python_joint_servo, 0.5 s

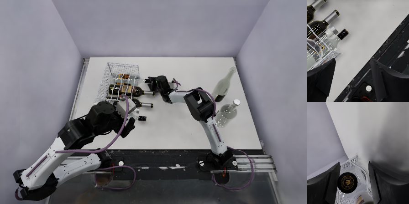R joints 35 139 89 22 14 107, 534 58 30, 84 29 -47, -49 2 -87, 50. L joints -51 42 65 -58 -1 0, 137 151 275, 54 -61 -58, -75 -66 -1, 66. Camera -158 46 961, 49 -1 -87, -1 -100 0
right.servo_j([0.610, 2.432, 1.551, 0.393, 0.243, 1.871])
right.gripper.move(0.050)
left.servo_j([-0.886, 0.735, 1.138, -1.018, -0.023, -0.007])
left.gripper.move(0.066)

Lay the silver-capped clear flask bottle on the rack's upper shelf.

right.servo_j([0.511, 2.221, 1.257, 0.282, 0.197, 1.713])
right.gripper.move(0.051)
